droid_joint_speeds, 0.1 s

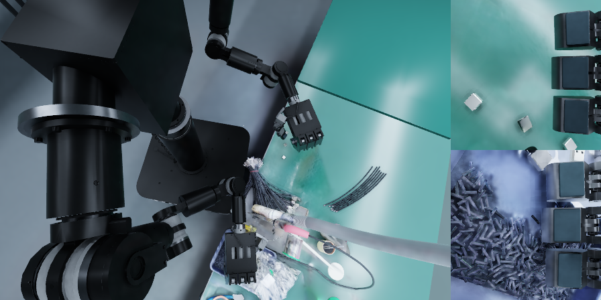R joints 107 -88 -112 -41 109 -110 -66, 358 -440 7, -5 3 -100, 43 90 0, 16, tips -112 -70 126, -92 -90 120, -68 -108 121, -46 -127 115. L joints -85 -93 -109 80 -81 -57 -67, 463 57 68, 0 12 -99, 92 -38 -5, 23, tips -112 69 128, -96 96 125, -73 116 125, -50 133 117. Torso joints 42. Base. Camera 254 -320 920, -6 31 -95, 98 19 0

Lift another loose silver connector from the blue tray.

[0.00, -0.02, 0.00, 0.01, 0.00, -0.01, 0.02, 0.87, 0.000, 0.000, 0.000, 0.000, 0.000, 0.000, 0.000, 0.000, 0.000, 0.000, 0.000, 0.000, 0.00, 0.00, 0.00, 0.00, 0.00, 0.00, 0.00, 0.80, 0.000, 0.000, 0.000, 0.000, 0.000, 0.000, 0.000, 0.000, 0.000, 0.000, 0.000, 0.000, 0.000, 0.000, 0.000, 0.00]
